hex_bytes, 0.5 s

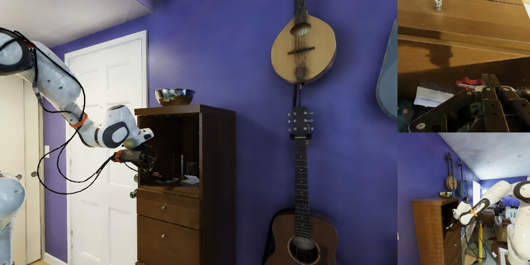R -229 195 1014, 27 83 49, -92 8 38, 2. Camera 494, 0 1 100, 100 0 0

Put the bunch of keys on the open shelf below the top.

83F7E9A04800800800FF1
